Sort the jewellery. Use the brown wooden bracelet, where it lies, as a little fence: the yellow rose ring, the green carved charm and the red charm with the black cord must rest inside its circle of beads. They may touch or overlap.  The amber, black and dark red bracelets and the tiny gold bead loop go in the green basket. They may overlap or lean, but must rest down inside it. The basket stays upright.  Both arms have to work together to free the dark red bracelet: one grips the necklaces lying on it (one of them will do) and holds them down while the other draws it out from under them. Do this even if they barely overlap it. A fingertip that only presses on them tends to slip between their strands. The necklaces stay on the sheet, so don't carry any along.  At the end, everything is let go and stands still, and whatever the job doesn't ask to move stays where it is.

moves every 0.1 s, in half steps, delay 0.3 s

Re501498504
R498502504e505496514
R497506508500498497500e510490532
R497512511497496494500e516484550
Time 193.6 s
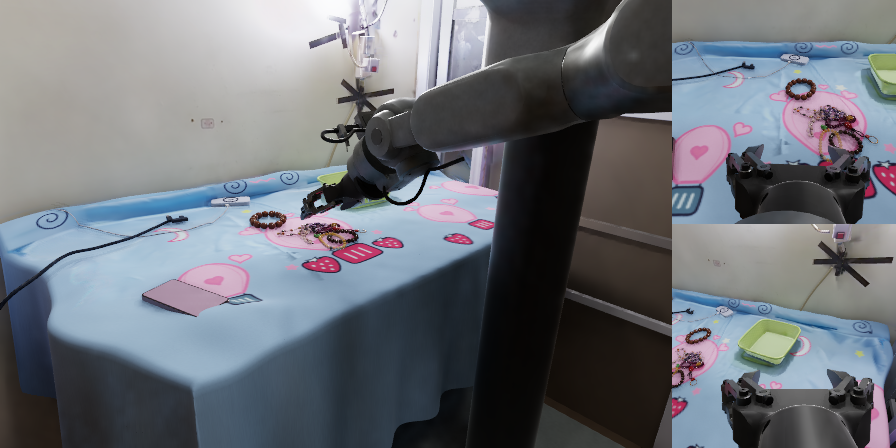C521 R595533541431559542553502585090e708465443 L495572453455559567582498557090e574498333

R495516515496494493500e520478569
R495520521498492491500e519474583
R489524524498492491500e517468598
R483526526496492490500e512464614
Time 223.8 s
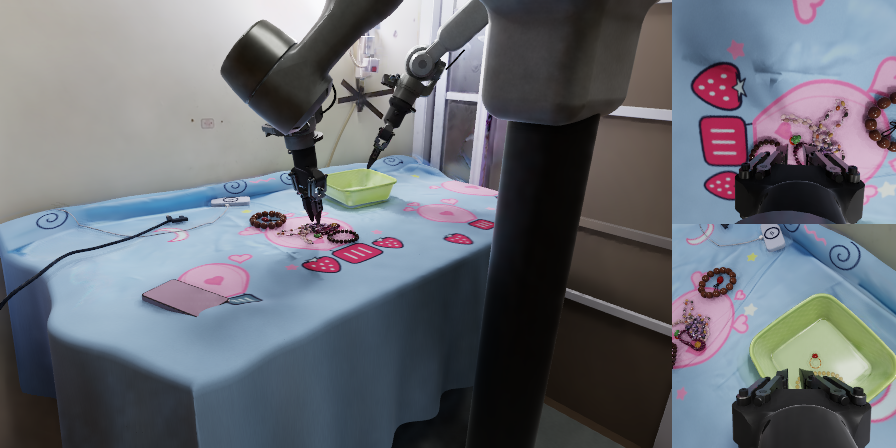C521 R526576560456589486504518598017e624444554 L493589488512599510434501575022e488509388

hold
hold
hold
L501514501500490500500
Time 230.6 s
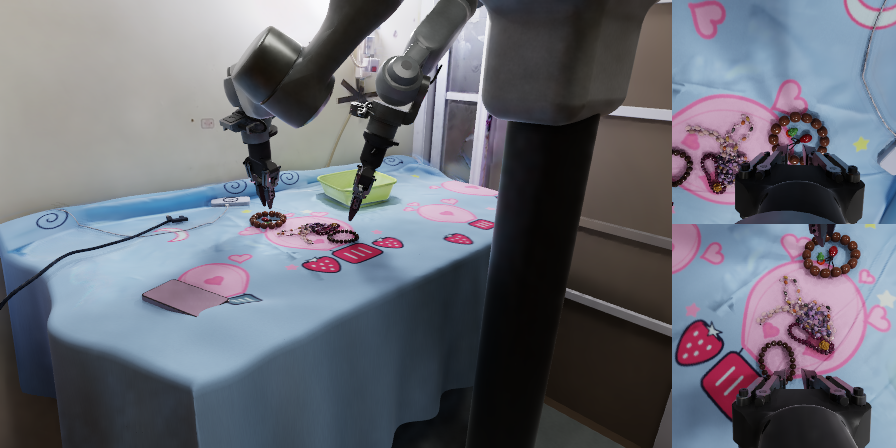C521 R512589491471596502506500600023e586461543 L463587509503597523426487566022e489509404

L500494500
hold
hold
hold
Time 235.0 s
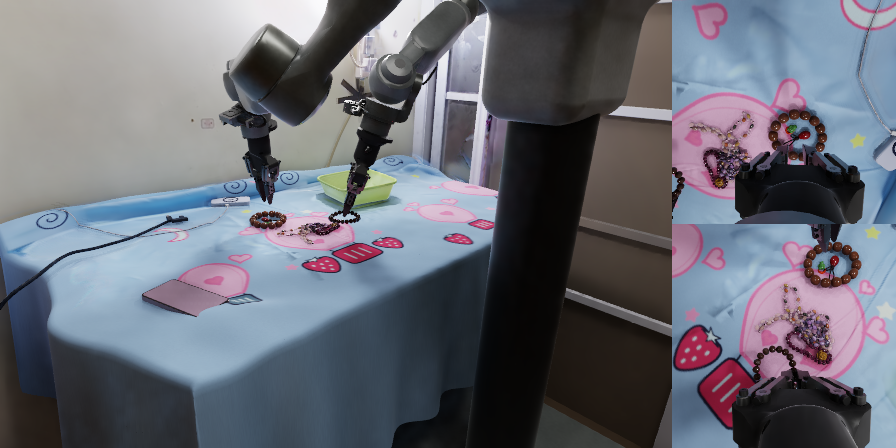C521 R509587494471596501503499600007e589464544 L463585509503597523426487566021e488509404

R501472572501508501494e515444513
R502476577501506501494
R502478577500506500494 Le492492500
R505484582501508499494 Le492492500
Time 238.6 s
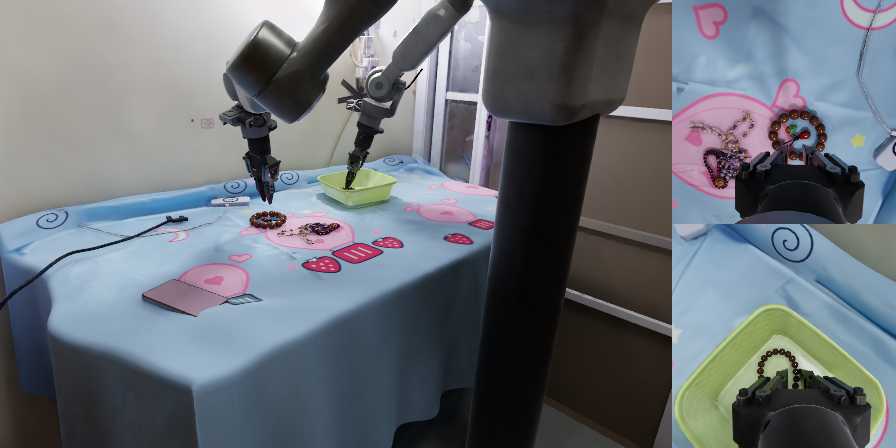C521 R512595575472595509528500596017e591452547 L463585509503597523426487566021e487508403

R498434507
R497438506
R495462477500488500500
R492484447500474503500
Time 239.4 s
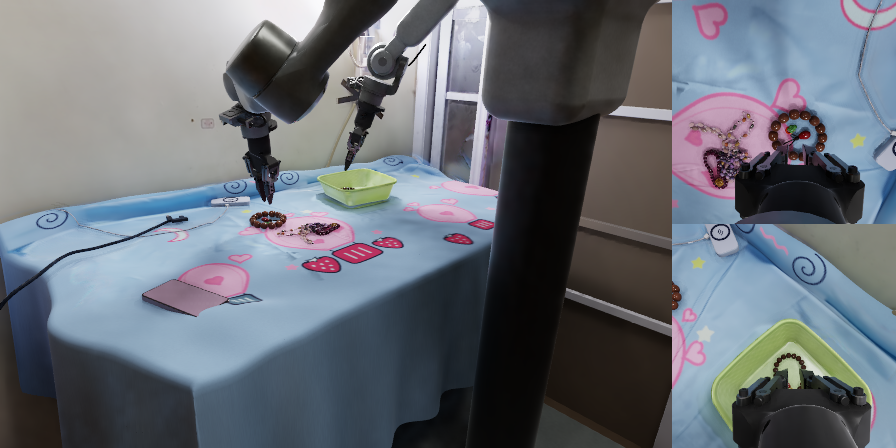C521 R511580569469595505517500599017e593438548 L463585509503597523426487566021e487508403

R490498427498466504500
R491500425498466504500
R491500425498466504500
R491502425498466504500
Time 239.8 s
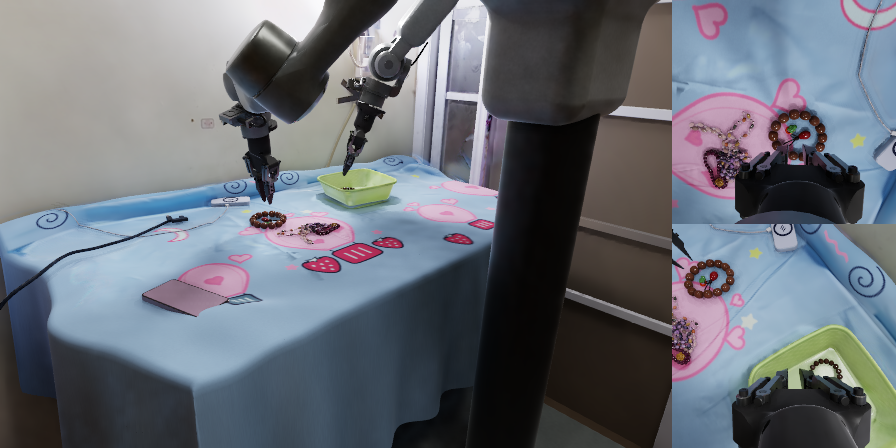C521 R509580554467594496493502600017e591436547 L463585509503597523426487566021e487508403

R490504427498466504500 L526504493499506496500
R492506426497466503500 L550508484498512489500
R491508425499466501500e487514495 L568514476496516487500
R491512425500466503500e489520497 L566516475498516489500
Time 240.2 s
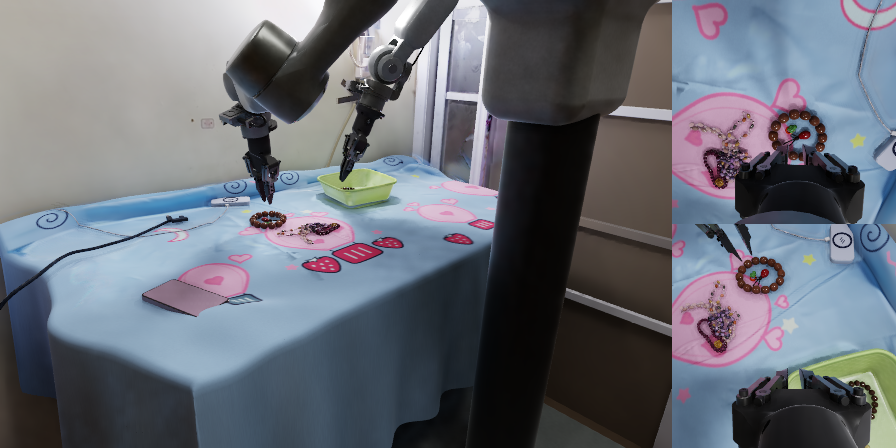C521 R507580540465593487469502595017e588435545 L463584509503597523427487567021e487508403

R488512419496468504500 L568514476499516487500
R491514422496468504500 L566514475498516486500
R488516424498468504500 L565514476496514487500
R489518429498468504500e481528491 L563512477498514489500
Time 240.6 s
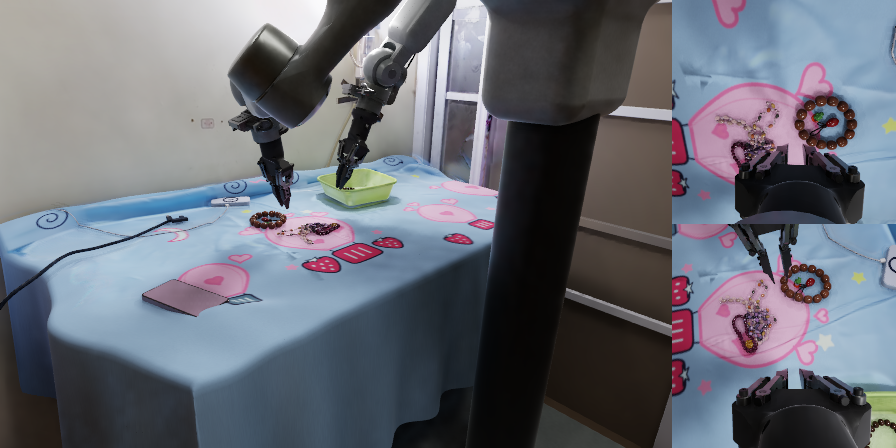C521 R506582526468592479447501585017e585437544 L475587505514597521433494574021e488509400

R495512453499480501500e499528501 L539508486499508493500
R492510459497486503500 L514504492
R492508461498482504500
R492510456499480501500
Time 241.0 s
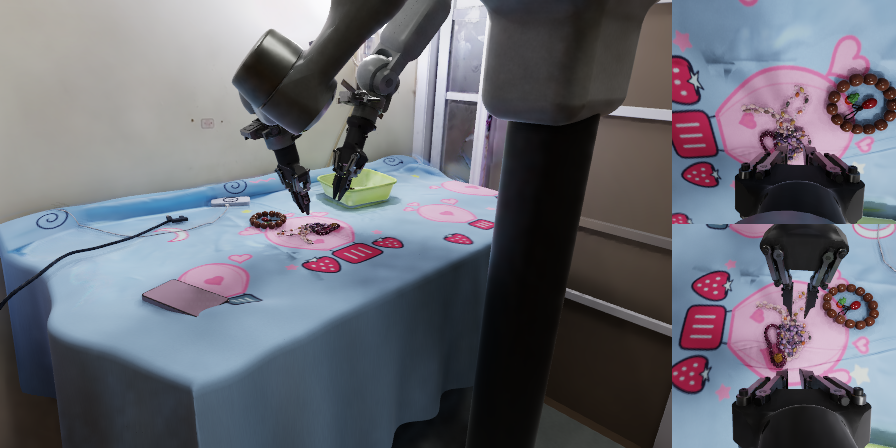C521 R504585513471591471430501572017e580441542 L487589501523596518440500580021e490510398

R494506470499488501500e501522501
R494506476500490503500e511526506
R497506479499492501500
R497504479499492501500
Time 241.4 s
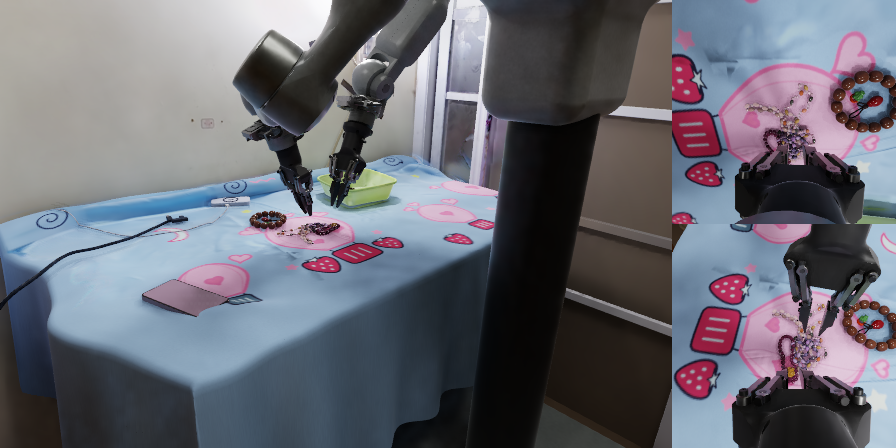C521 R503587505474590467422501563017e579444541 L488589500524596517440500580021e490511398

R494502481499492501500
R494502481499494501500e508520503
R494502484499494501500e512524508
R495502483499496501500
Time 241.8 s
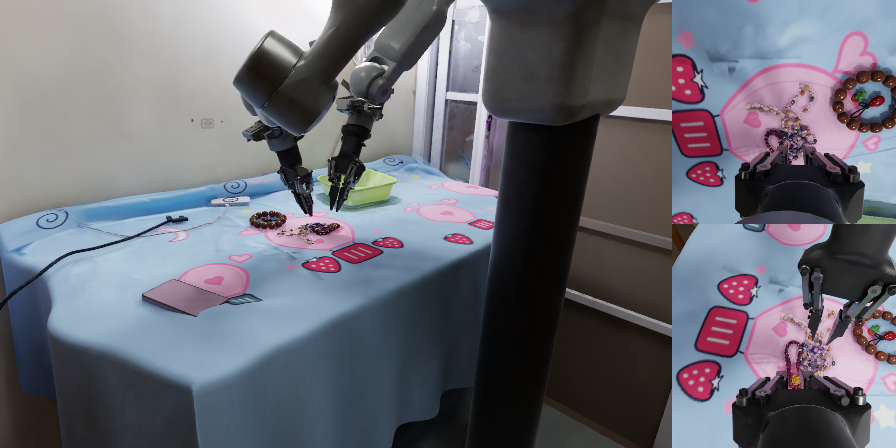C521 R503588502475590465419500558017e579448541 L488589500524596517440501580021e490511397

R495502488500496500500
R496500493
R496500496e507510505
Re510510505
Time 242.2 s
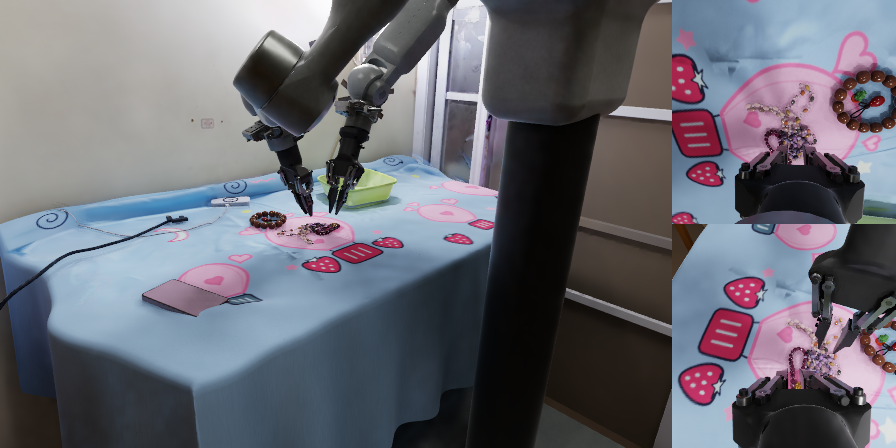C521 R503589499476590463416500555017e580451541 L488589500524596517440501580021e490511397

hold
hold
hold
hold
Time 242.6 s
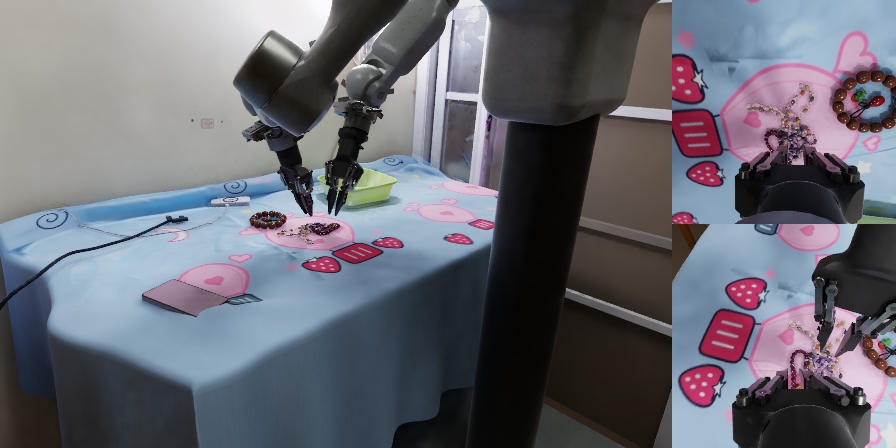C521 R502589498477590463416500554017e580452541 L488589500524596517440501580021e490511398

R495512494 L505522506
R492528486 L509542510
R491538478 L515550508
R490538474e498548491 L513544505
R490532480e505546493 L506526503
R492524480 L503510500
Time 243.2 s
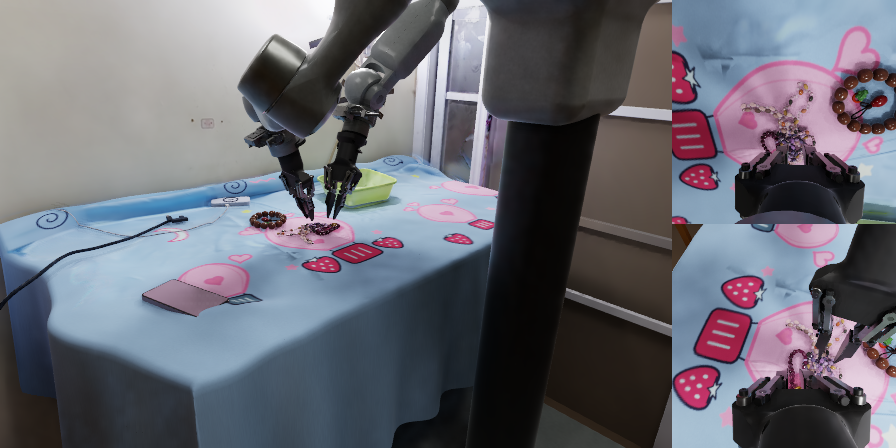C521 R501592497476590463416500554017e580455540 L489593501524595518440500580021e491512399

R498516491 L501506501e513508505
R496510493 L501508501e514510506
R496506493500498503495e511520500 L507510502
R496506493500498503495e514524503 L503510500
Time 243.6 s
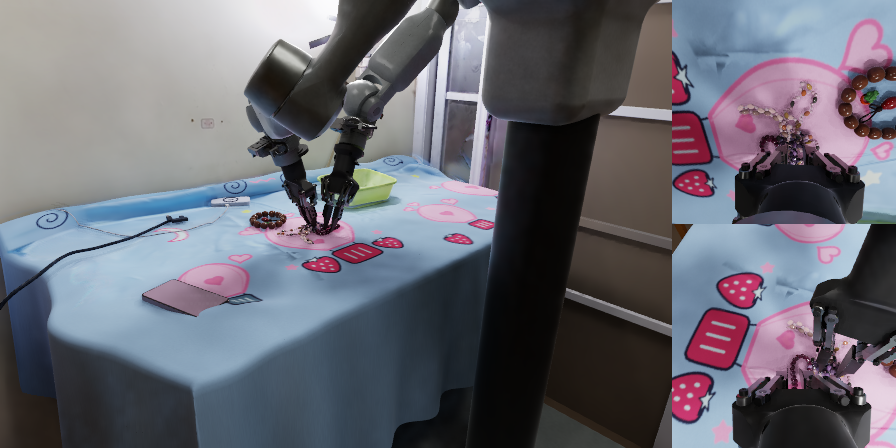C521 R500598494476590463416500554017e579462539 L490598502524596517440501580021e493513400

R500504494497502500483 L501506501500502500478
R503502497499502499486 L501506501500502500479
R500502500500500500493 L501506501500500500488
R500500500 L501504501
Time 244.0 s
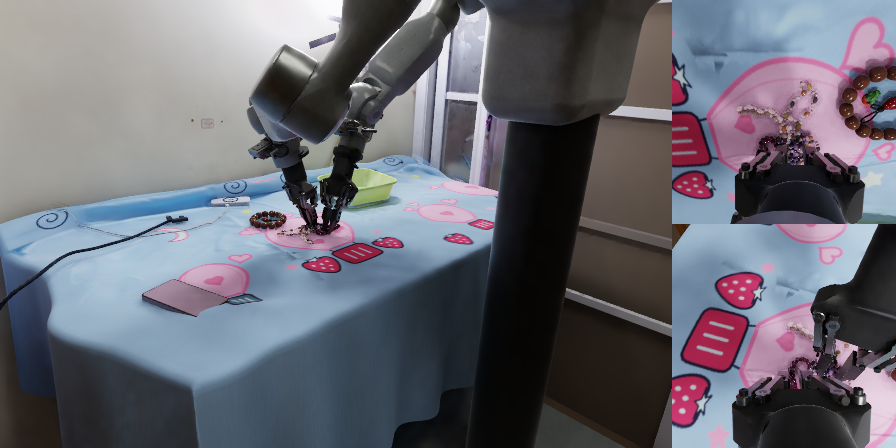C521 R499599493476590463415499553011e580465539 L490598502524595517440501580017e494514401

hold
hold
R501496499
R503492497
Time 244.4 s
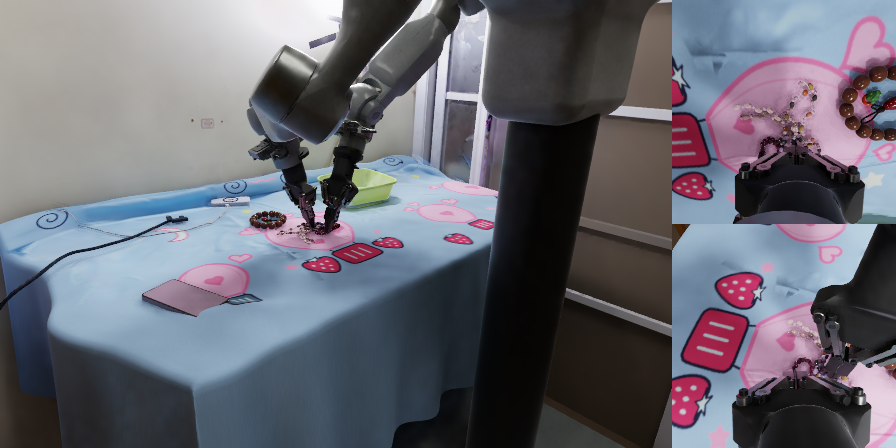C521 R499599493476590463416500554004e581465539 L490599502524595517440501580002e495514401

R506488495
R507484496
R512484495e523500514
R514486492e526504514
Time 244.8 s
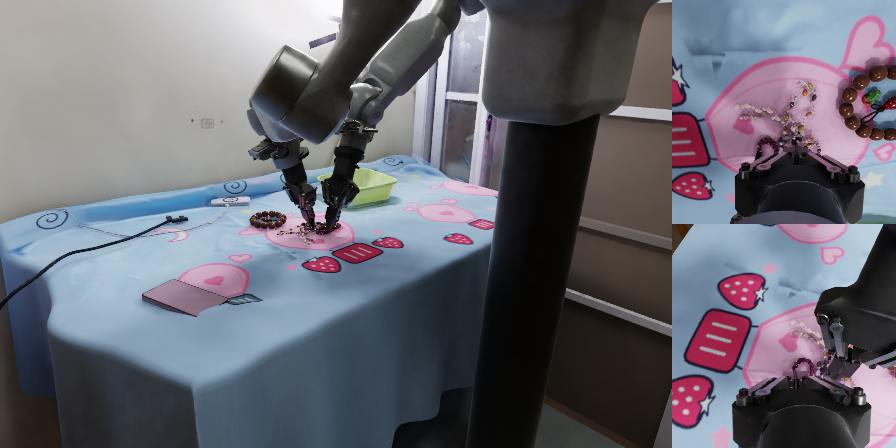C521 R500599493476590463416500554004e581465539 L491599502524595518440500580002e495514401

R521490484
R528494480
R532490479
R532488482
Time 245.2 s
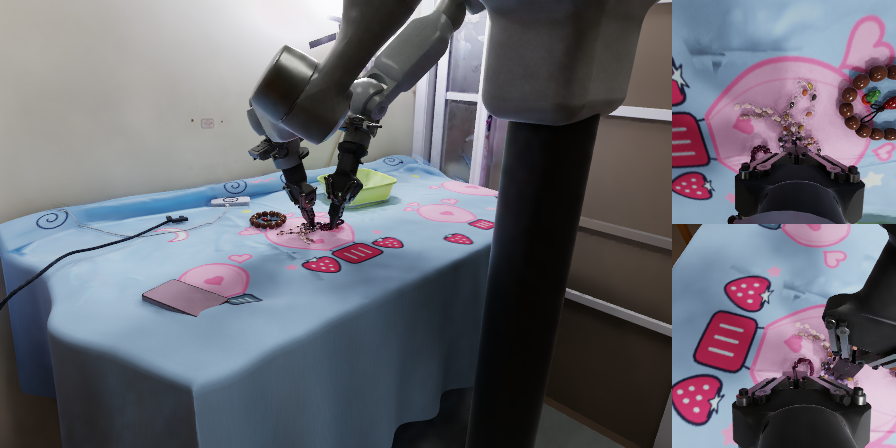C521 R502596492476590463416499554004e585464542 L491599502524595518440500580002e495514401

R523492490
R517488495
R513482496
R512480495e519496509
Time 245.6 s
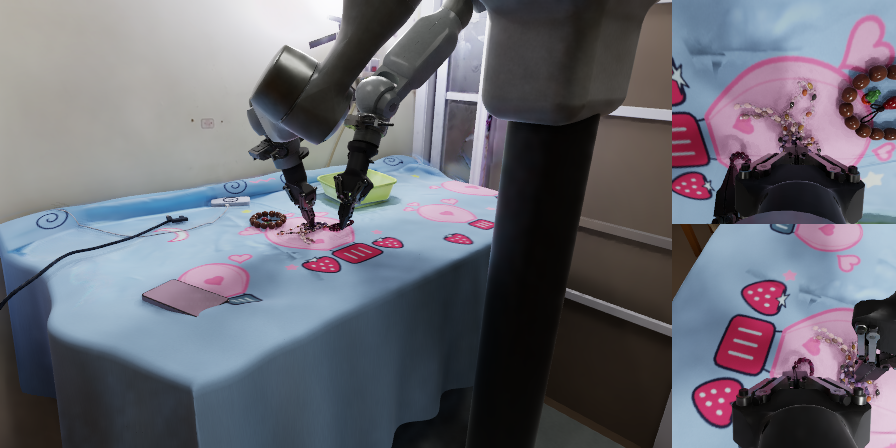C521 R508595487476589462416500554004e588463544 L491599502524595518440500580002e495514401

R509486498e517500506
R504486496
R504488496
R500484497
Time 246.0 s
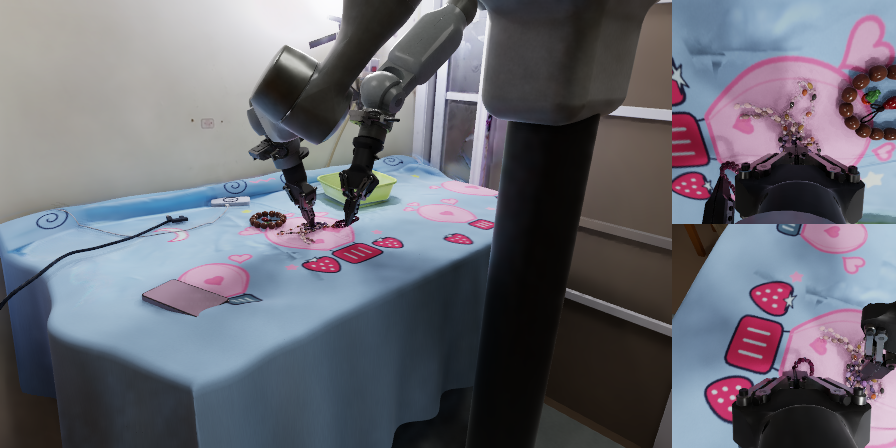C521 R510592487476590463416499554004e591462545 L491599502524595518440500580002e495514401

R499482501
R499484501
R499490501
R499494499
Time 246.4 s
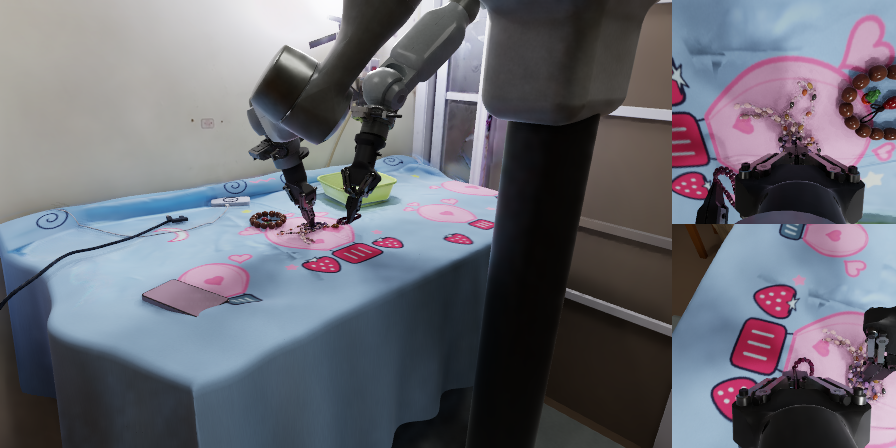C521 R511590486476590463416500554004e592461546 L491599502524595518440500580002e495514401

R499496499
R497496500
R499496501
hold
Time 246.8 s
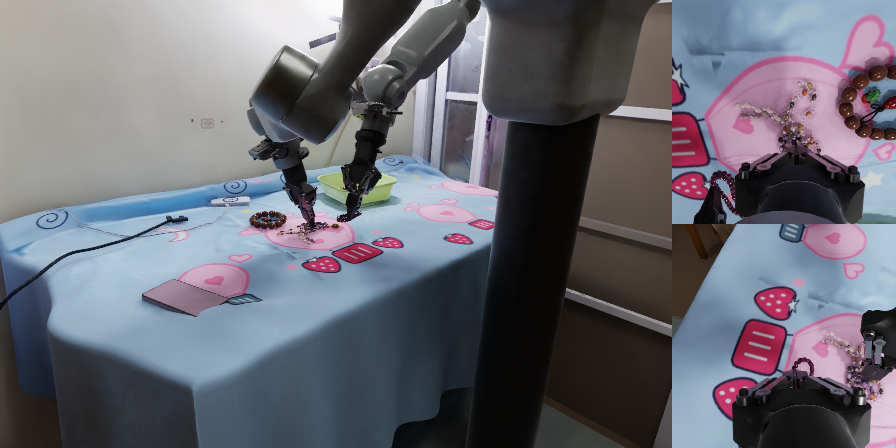C521 R511589486476590463416500554004e593460546 L491599502524595518440500580002e495514401

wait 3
R499486523500512497497
R500472544500524497497
R496464561501530499497
R500464565500530497497
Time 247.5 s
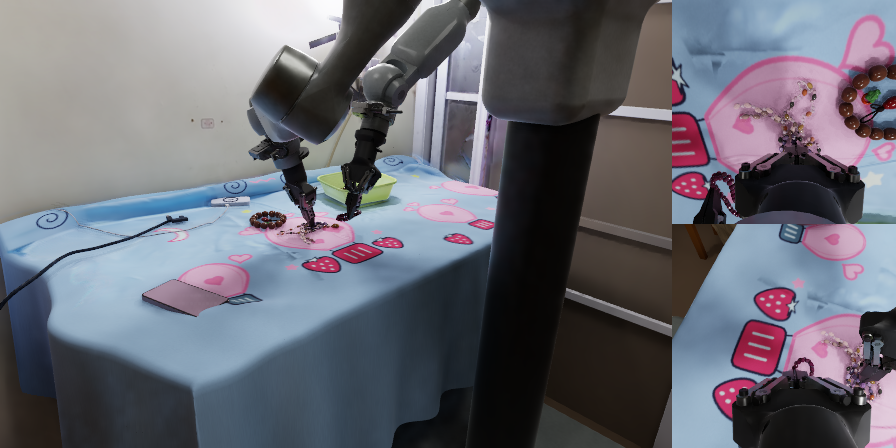C521 R512588486476590463416500555004e594459547 L491599502524595518440500580002e495514401

R499466566499530499497
R497470571499530499497
R501478569500534497497e529474511
R500480571502536496497e524472508
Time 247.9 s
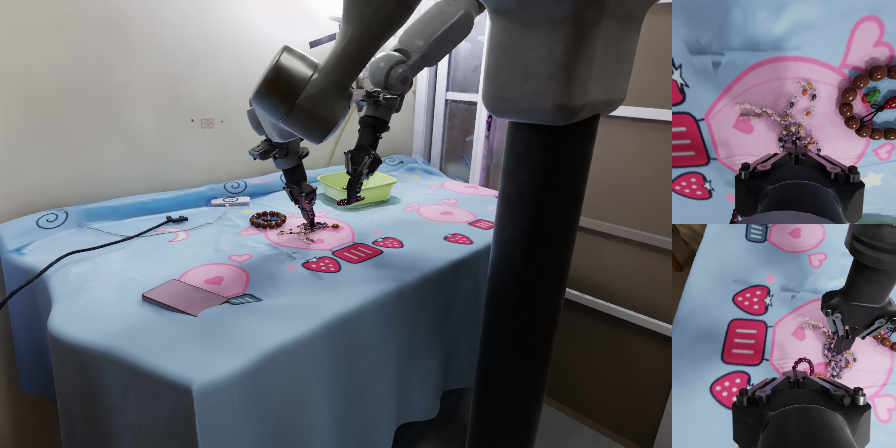C521 R511581497471590468429502570004e601456550 L491599502524595518440500580002e495514401

R504486572502536496497 L501500499499500501518
R502490574500538497497 L501500499499500501518
R502494574499538496497e515482505 L500502497500500500514
R503500571499536496497e503478503 L500504497500500500505
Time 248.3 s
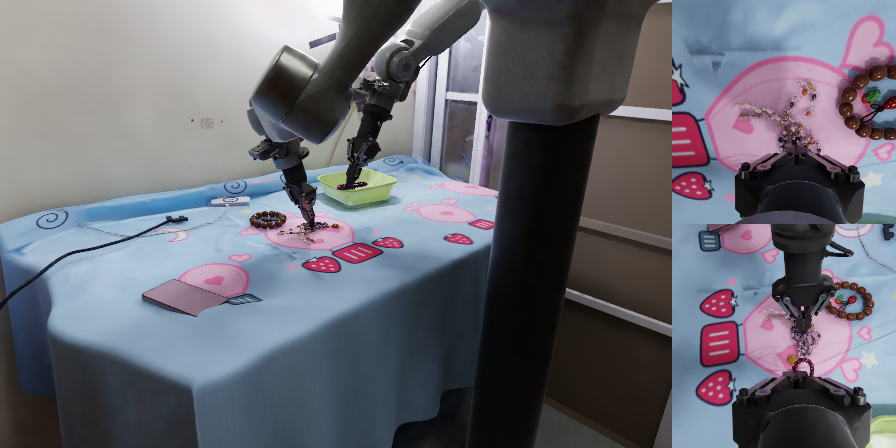C521 R511577511467591476448504585004e607452552 L491599502524595518440500580003e495514401

R499500579503534494497 L495486491499500499512
R500500576502536496497 L491468487497500500512
R501500575500536497497 L484446488500500500508
R502502574499536496497e494480500 L480430496
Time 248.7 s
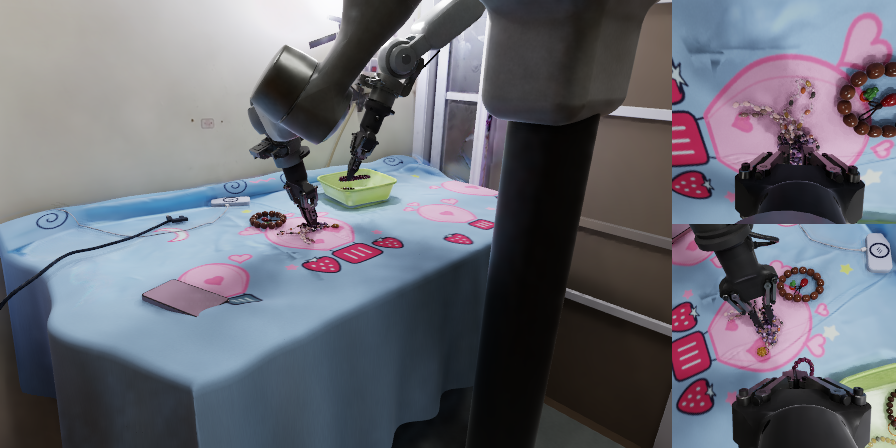C521 R511576524464592484473506596004e611450553 L491598503524595518441500580018e494514401

R504502575500538494497e483472499 L484450501
R501498581504536496497 L493476504
R498502572503534497497 L500492503
R499510566500536497497e483496496 L501494501
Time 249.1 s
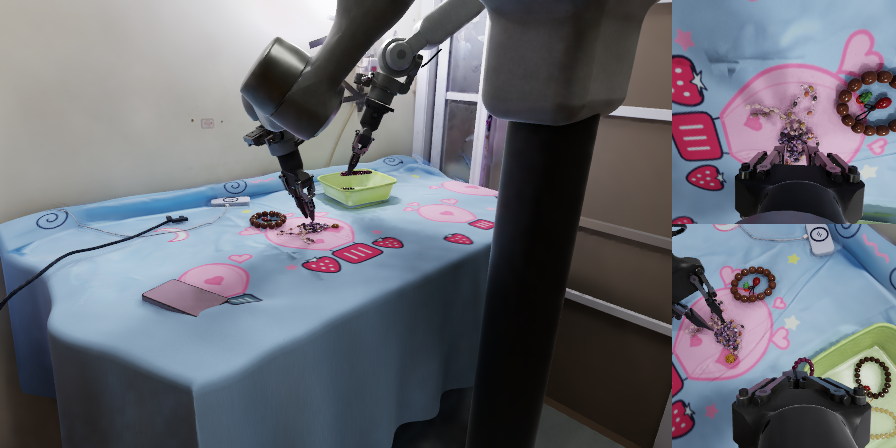C521 R511576539464593493499507600004e612449553 L488591499524596516441501581028e492512398

R500528554499528496497e471500494 L501494501
R501542548502518496497 L500494503
R500558530501510499497 L499496501
R505574512
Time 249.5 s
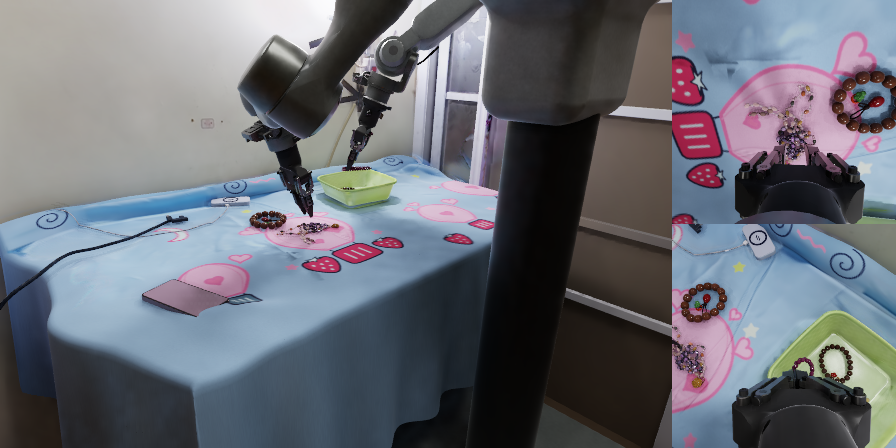C521 R511577552466594502524507597004e610448553 L488589500524596517441501581028e491512398

R506576497e461532487 L507498502498512507500
R504570496e461528487 L515500502497522514500
R504554499 L525498507496530517500
R503544497 L529500508496532517500e478480520
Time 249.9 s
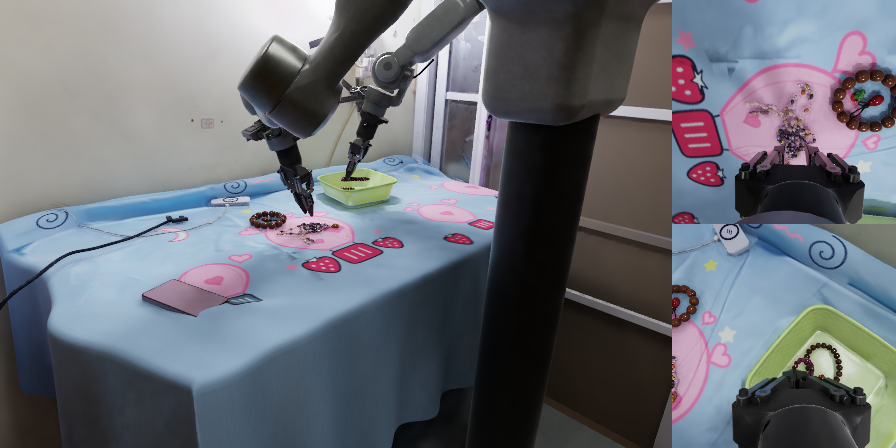C521 R511587558466594504531506595004e605453551 L488589500524596516442501581028e491512398

R503526500501500499514 L527500508498532518500e474476522
R501512499501500499513 L524500505498532518500
R503490500501500499510 L522500504498532518500
R503472500 L527500505496532517500
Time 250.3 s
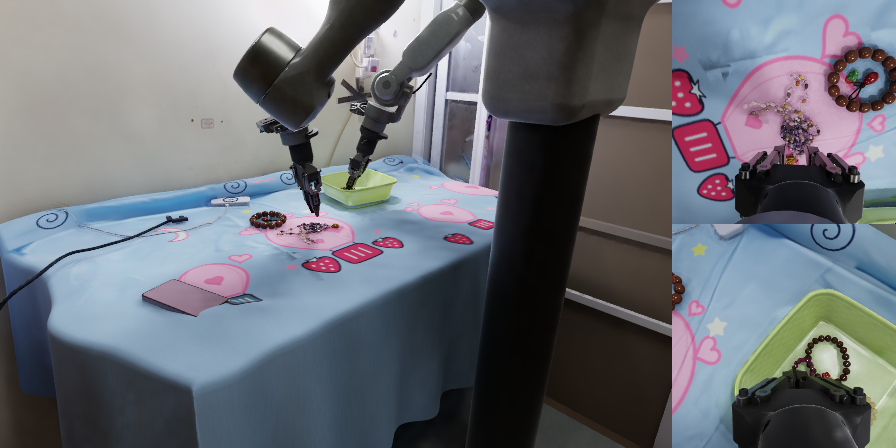C521 R511596557467594505531506595004e600457550 L492589501515598510458497591028e489509402

R501450501 L528500507496532517500e477474532
R501438504e510446507 L528500507496532517500e473468533
R498432504e510440507 L522498507496532520500
R501432507 L524500505496532520500
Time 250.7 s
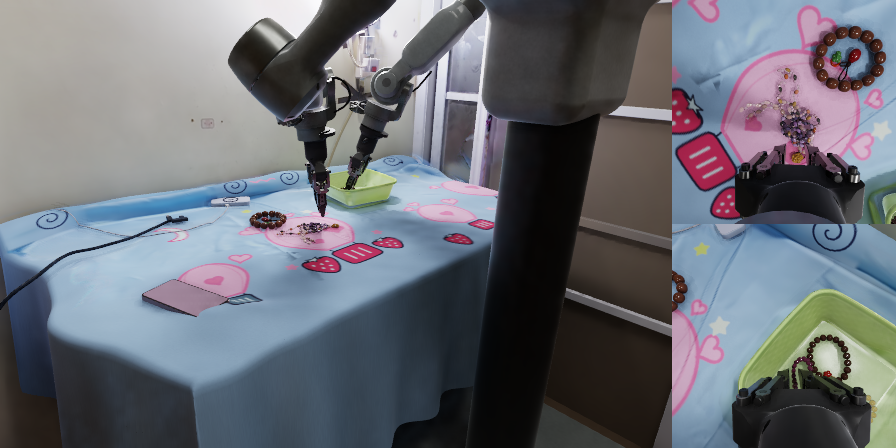C521 R511593557468595505531505595015e601455550 L496589501505600506479495598028e486507406

R519442512500498500540 L531500507496534517500
R536450516500500500540 L527500505496532517500e486474535
R554468524500502500540 L524500505496530517500e481468539
R561480525500500500540e541460506 L521500508498530518500
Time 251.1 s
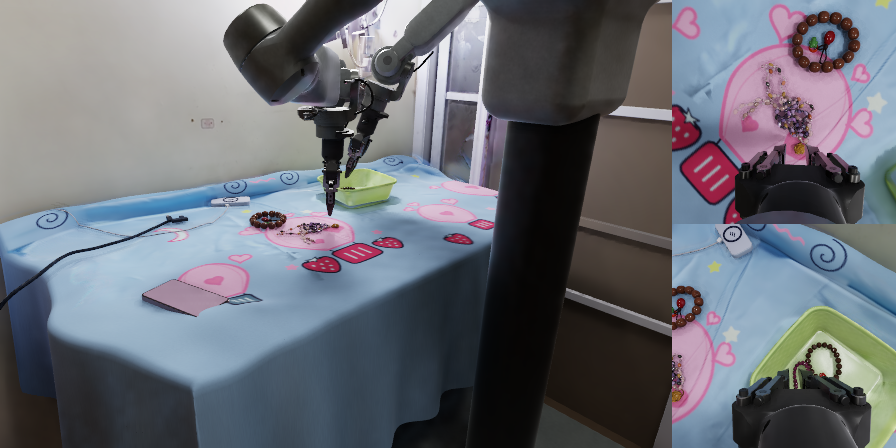C521 R511580557467594505530506595020e604445551 L500589502492600503502497600028e483502412

R543492517501500499533e517468501 L515500505500520511500
R537492517501500499520 L510500502500508503500
R533490513500500500507 Le482472513
R540492517 Le478466517
